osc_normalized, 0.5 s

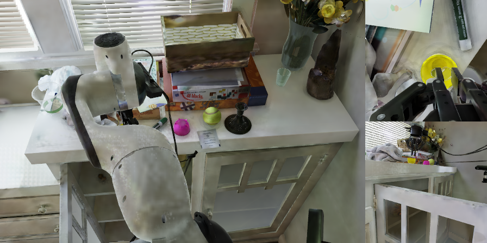R 723 -35 64, 13 0 -99, -96 -26 -13, 18. Camera 93 -17 757, 63 -21 -74, -31 -95 0

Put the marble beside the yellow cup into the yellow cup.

[0.036, 0.056, -0.016, 0.001, -0.010, -0.049, 1.00]
